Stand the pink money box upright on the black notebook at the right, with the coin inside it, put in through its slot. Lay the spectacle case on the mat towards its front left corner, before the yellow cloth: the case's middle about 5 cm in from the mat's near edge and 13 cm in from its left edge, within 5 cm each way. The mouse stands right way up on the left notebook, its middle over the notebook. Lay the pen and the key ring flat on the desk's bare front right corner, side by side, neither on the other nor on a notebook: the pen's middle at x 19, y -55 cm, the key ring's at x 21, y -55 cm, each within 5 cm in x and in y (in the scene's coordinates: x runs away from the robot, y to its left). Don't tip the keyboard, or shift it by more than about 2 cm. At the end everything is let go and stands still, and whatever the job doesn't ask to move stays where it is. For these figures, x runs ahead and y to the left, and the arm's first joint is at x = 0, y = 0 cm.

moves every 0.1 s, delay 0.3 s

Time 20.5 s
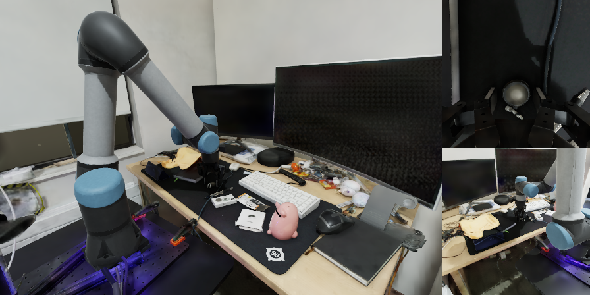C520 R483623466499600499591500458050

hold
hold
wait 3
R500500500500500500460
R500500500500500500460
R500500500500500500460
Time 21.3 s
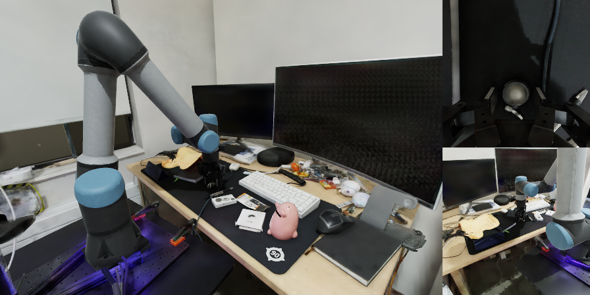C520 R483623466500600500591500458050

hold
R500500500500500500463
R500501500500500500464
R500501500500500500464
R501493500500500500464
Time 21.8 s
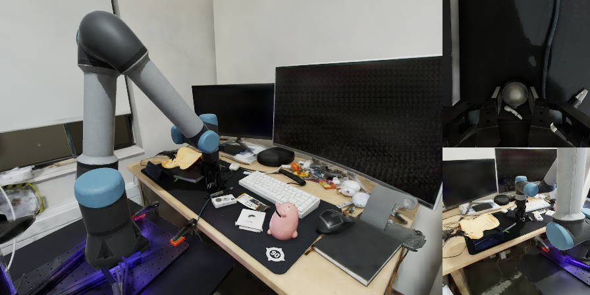C520 R483623466500600500591500458035

R502474502
R503448502
R502424501
R499413499
R497421498
R497442498
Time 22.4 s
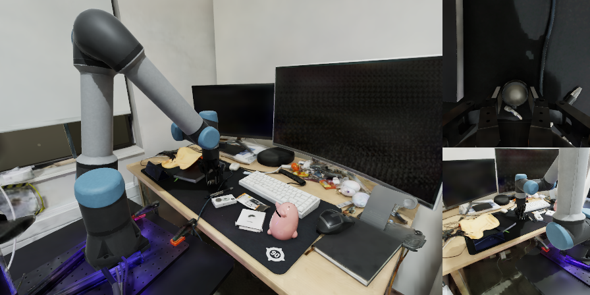C520 R484615467500600500591500458035

R497464498
R498480499
R499490499
R499495500
R500498500
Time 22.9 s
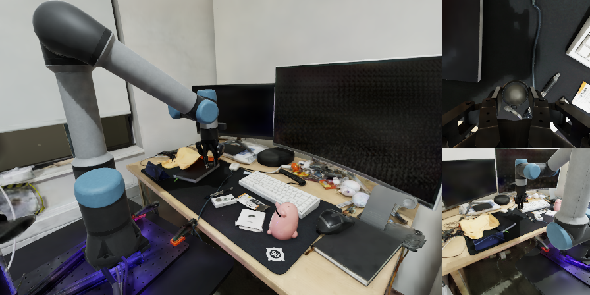C520 R483597466500600500591500458035

hold
hold
hold
hold
R506500497500502500490
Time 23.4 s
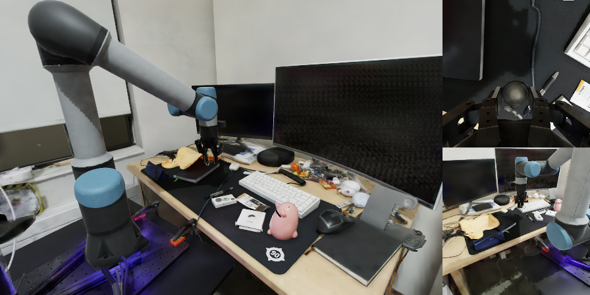C520 R483595466500600500591500458035

R522499490500508500490
R546498478500516500490
R574497460500527500490
R602496438500538500490
R586497445500533500490
R601497424500540500490
R611497400500546500490
R590498414500538500490
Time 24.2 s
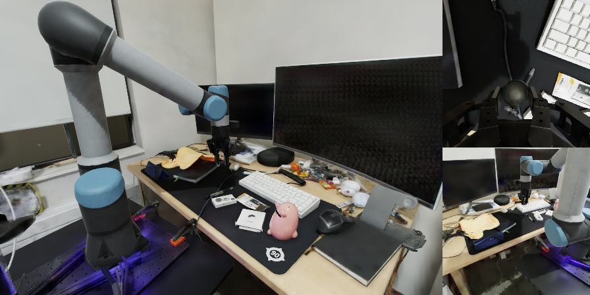C520 R502594456500600500578500438035

R598498387500545501490
R571499412500534501490
R578499383500542501490
R557501409500532501490
R563501378500540501490
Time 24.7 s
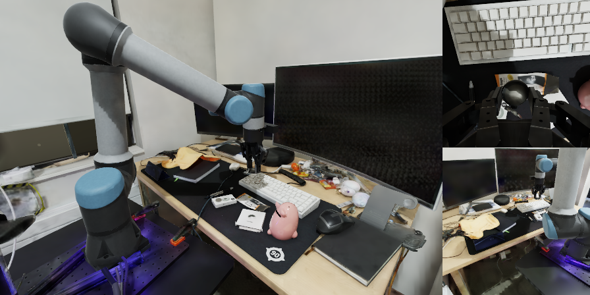C520 R530592429501600500546500411035

R545502404500531500490
R548502375500538500490
R534502402500529500490
R533502378500535501490
R528503363500538501490
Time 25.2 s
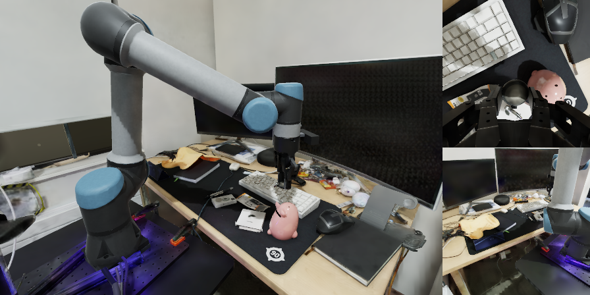C520 R549592394501600500507500400035

R520503388500531501490
R514503384500532501490
R507504396500528501490
R503504414500523500490
R500504439500516500490
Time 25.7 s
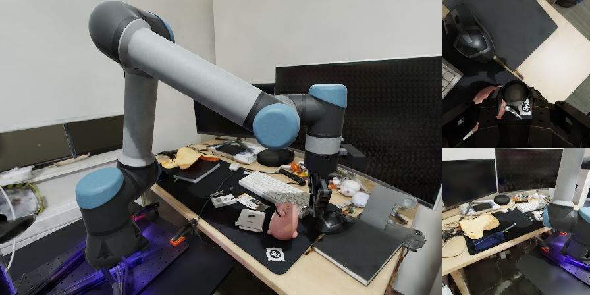C520 R557592362500600500475500403035

R499504462500510500490
R499503479500505500490
R499503489
R500503495
R500503497
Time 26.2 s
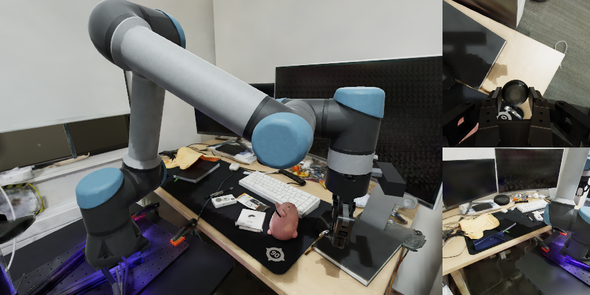C520 R557592342500600500457500410035

R500503498
R500502499
hold
hold
hold
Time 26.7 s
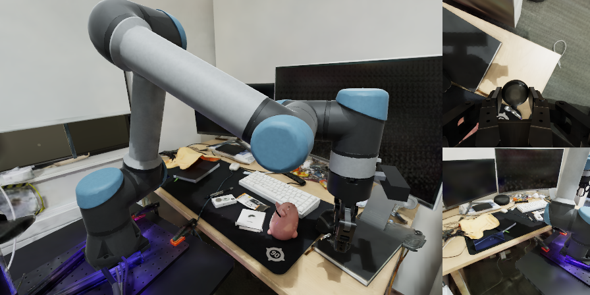C520 R557592341500600500457500410035

hold
R502519500
R504562499
R502602500
R498612502
R496590503
R495560503
R496534503
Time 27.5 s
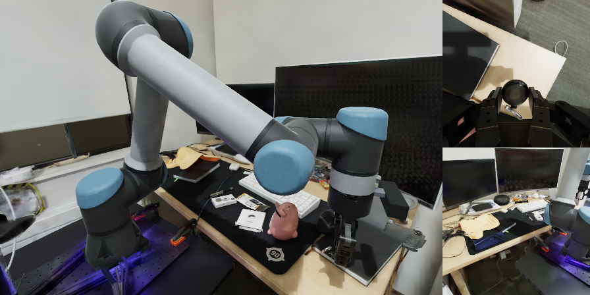C520 R558611340501600500457500410035

R497517502
R498507502
hold
R500497501
R499496501
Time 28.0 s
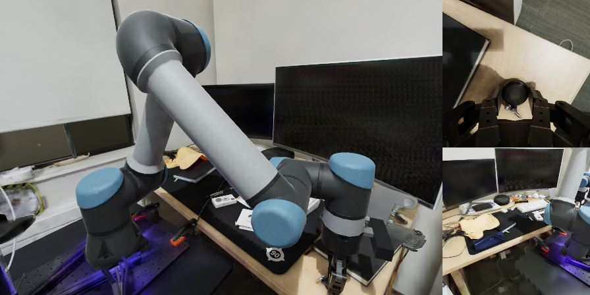C520 R557624341501600499457500410036

R499496501
R499496501
R499496501
R499496501
R499496501
R499496501
R499496501
R498494501501500502540
R497493502501500502540
R497493502501500502540
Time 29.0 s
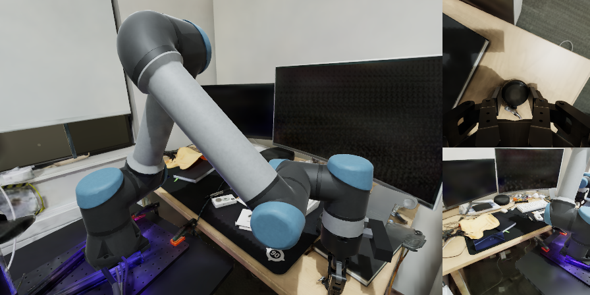C520 R558624341501600499457500410036

R498493502501500501540
R498493501501500501540
R500492501500500500528
R500492500500500500514
R500491500500500500509
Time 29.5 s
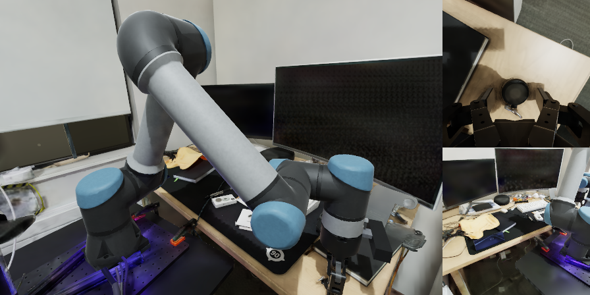C520 R557624341500600500457500410071

R501491500500500500505
R501492500
R502493499
R502496499
R502498499
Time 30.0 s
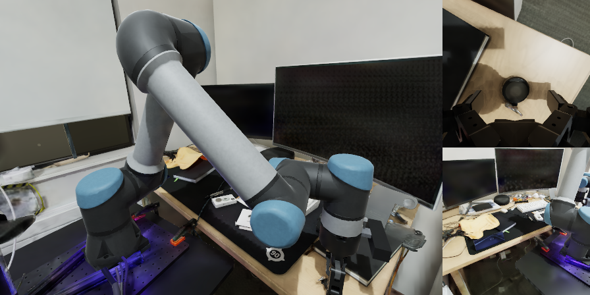C520 R556623341500600500457500410084

hold
hold
hold
hold
hold
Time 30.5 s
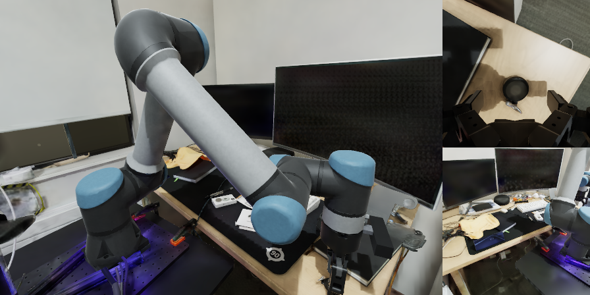C520 R557622341500600500457500410084

R499502500
R499502501
R499502501
R498502501
R499487500
R500458500
R500443499
R501447499
R501460499
R501475499
R501485499
R501491499
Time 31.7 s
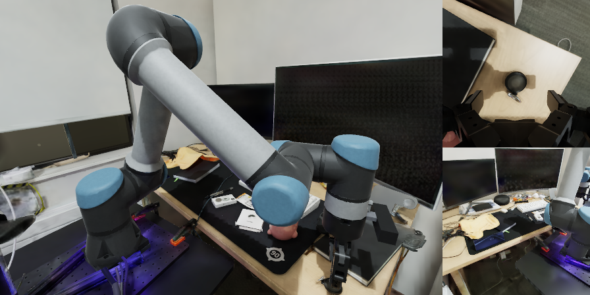C520 R557611341499600500457500410084

R501497499
hold
R500503499
R500504500
R500504500
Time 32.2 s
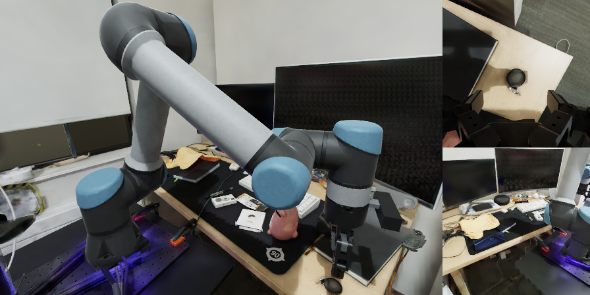C520 R557606341500600500457500410084

R500504500
R499504500
R499504500
R499503501
R499502501
hold
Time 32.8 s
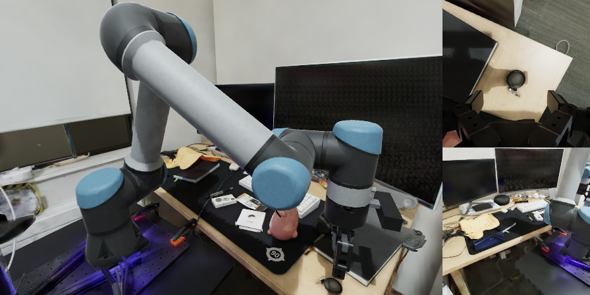C520 R557607341500600500457500410084

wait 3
R505497505500497500500
R518492519500487500500
R535484540500474500500
R553476565500459500500
R565468588500447500500
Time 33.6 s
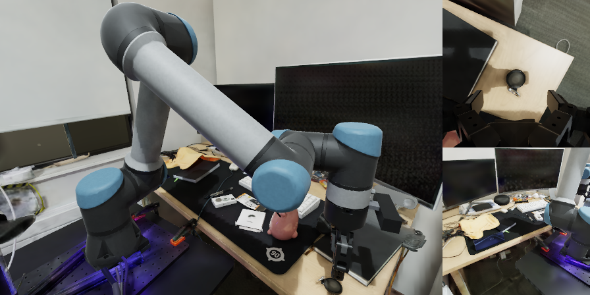C520 R558607342500600500460500408084

R569463607500440500500
R554470587500452500500
R548470591500453500500
R539473585500457500500
R531478572500464500500
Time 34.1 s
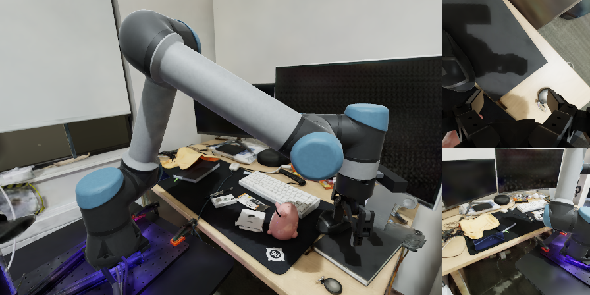C520 R576599366500600500508500400084

R521484552500475500500
R513490532500484500500
R507494517500492500500
R504496509500496499500
R502498504
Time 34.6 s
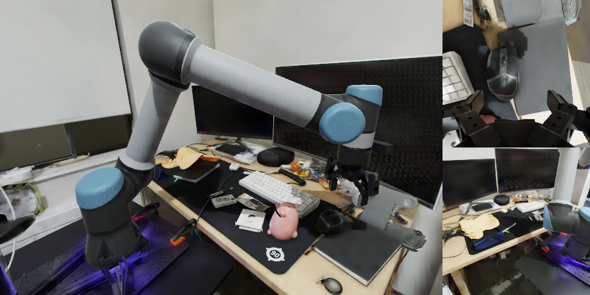C520 R585593385499600500540500408084

R502498502
R501498501
hold
hold
hold
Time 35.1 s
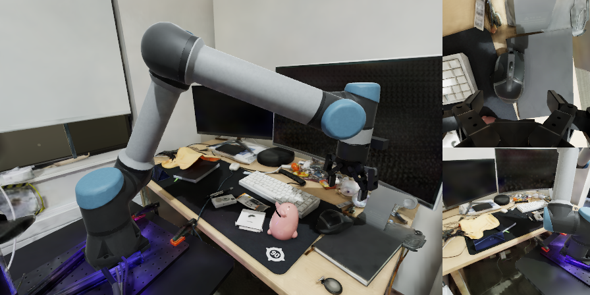C520 R585593387500600500543500410084

hold
R499516501
R496554504500501500500
R490590507500502500500
R487600508
R487582506
R490556504
R493533503
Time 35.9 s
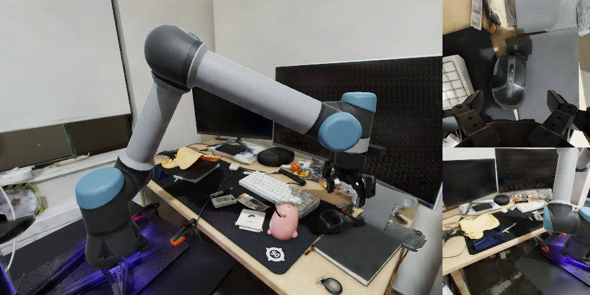C520 R584608388501600500542500409084

R496518501
R497511501
R498507501
R498505500
R499503500
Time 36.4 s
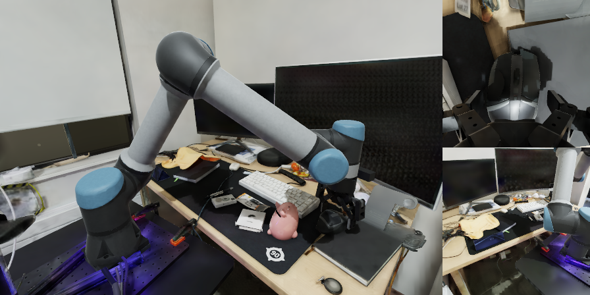C520 R583618389501600500541500409084

hold
hold
hold
hold
hold
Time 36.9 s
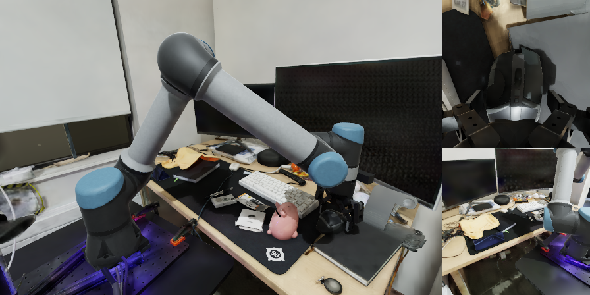C520 R582620389500600500541500409084

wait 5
R500499500500500500460
R500499500500500500460
R500499500500500500460
hold
R500499500500500500460
R500499500500500500460
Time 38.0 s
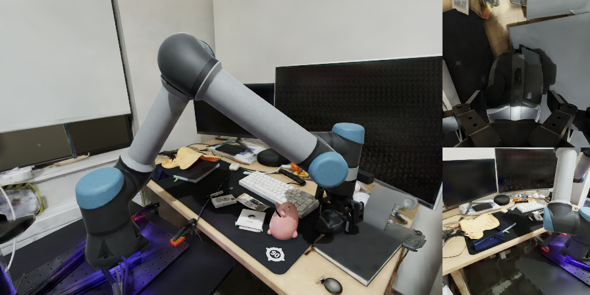C520 R582620389500600500541500409072

R500499500500500500460
R500499500500500500460
R501484500
R501454500
R500439500
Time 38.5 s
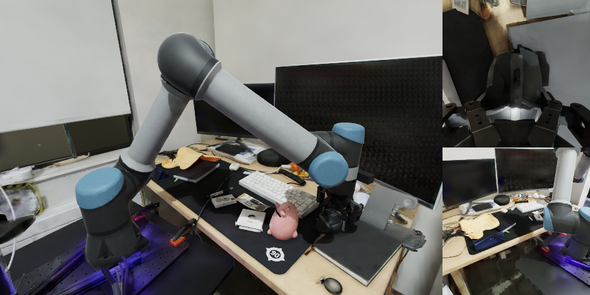C520 R582619389500600500541500409060

R500446500
R500461500
R500477500
R500488500
R500495500
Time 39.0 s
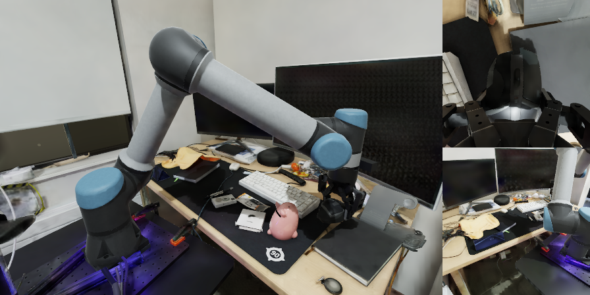C520 R582607389500600500541500409060

hold
R500503500
R500505500
R500505500
R500505500
